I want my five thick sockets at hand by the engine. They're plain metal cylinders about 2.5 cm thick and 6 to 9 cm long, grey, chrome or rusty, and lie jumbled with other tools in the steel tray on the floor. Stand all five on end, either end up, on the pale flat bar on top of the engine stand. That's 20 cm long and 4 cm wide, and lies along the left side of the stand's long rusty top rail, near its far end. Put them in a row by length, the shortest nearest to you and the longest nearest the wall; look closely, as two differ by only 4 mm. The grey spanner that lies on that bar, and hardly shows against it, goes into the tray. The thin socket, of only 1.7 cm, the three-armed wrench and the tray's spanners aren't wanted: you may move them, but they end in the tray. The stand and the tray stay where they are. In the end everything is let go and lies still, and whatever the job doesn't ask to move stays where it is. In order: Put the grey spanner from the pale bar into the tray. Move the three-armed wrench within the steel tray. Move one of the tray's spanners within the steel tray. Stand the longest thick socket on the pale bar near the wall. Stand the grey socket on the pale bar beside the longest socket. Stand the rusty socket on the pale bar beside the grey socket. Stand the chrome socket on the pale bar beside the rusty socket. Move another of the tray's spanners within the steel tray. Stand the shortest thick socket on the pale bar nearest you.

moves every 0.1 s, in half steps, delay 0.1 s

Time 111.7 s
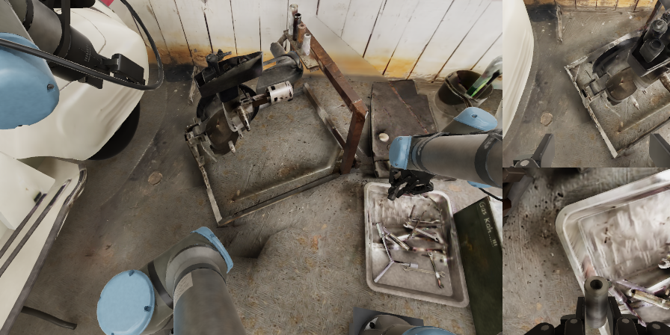C560 R603695340474596485588517455023 L432582353509589545599498486088

R422408526538478497490
R422408526540478497490
R422408526538476497490
R422408526538476497490
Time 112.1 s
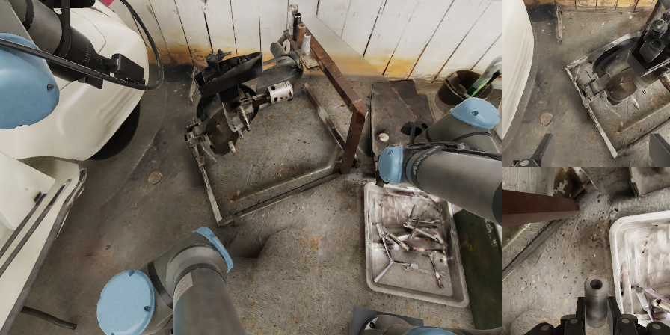C560 R589678345477597505593524473023 L432582353509589545599498486088

R422408526538476497490
R422408526538478497490
R420408526538476497490
R420406526538476497490
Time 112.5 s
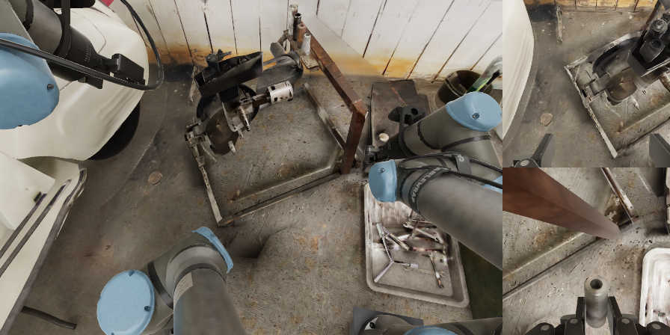C560 R575661349476594525596526493023 L432582353509589545599498486088

R420408524540476497490
R422406524540478497490
R424410524538478497490
R428412524536478495490
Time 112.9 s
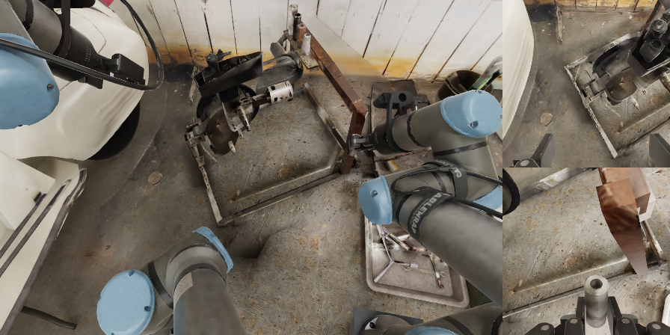C560 R560644354473586544596523514023 L432582353509589545599498486088

R443434518528484496490
R457450513520488498490
R478476506510494499490
R490488503
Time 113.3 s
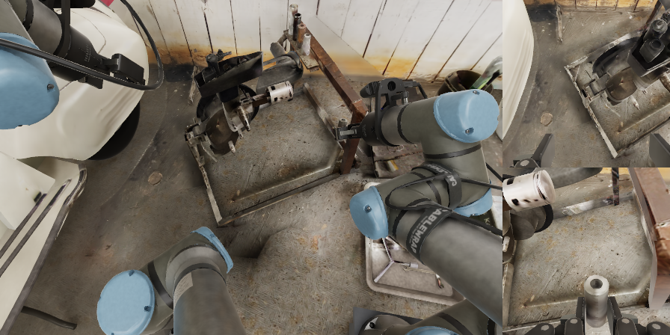C560 R551633357470578554595518526023 L432582353509589545599498486088

R498496500
hold
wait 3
R495494516502498502490
R483478560508494501490
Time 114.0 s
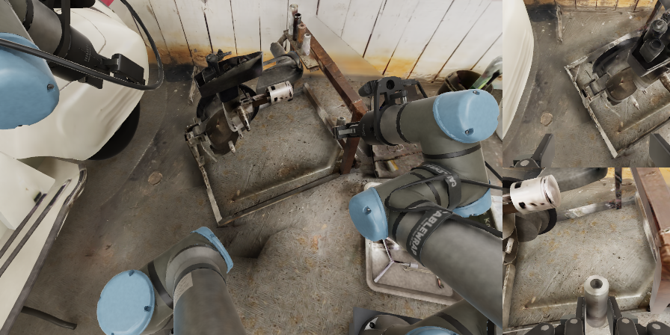C560 R550632358470578555595517528023 L432582353509589545599498486088

R465456619518488503490
R453446672528484504490
R452450706534480503490
R459466720538480501490
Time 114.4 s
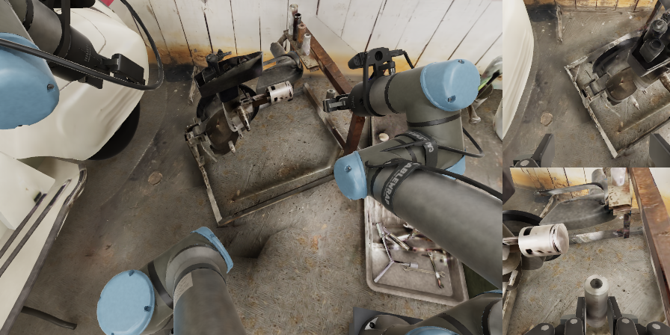C560 R543624380464570562592515537023 L432582353509589545599498486088

R470484713538480497490
R483502690536482497490
R493512647530486496490
R499514592520492498490
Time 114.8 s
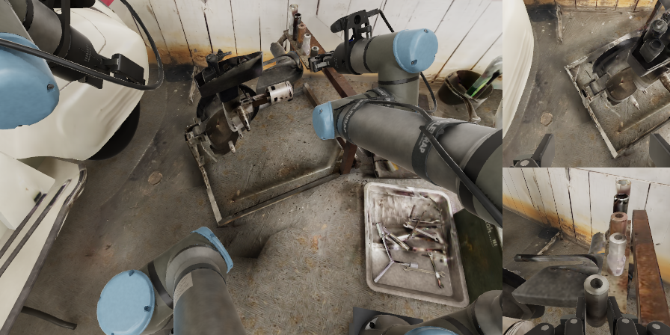C560 R538621417456554572586504550023 L432582353509589545599498486088

R501508540508496499490
R501504512
hold
hold
